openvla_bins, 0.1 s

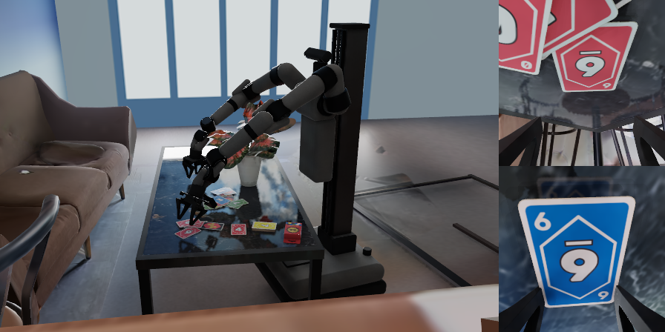R -269 41 2189, -17 91 38, -59 22 -78, 53. L -234 197 1690, -36 93 -7, 72 23 -66, 68. Camera 820, 0 -94 -34

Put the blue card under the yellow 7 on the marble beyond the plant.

128 130 129 128 128 128 141 128 128 128 128 128 128 194
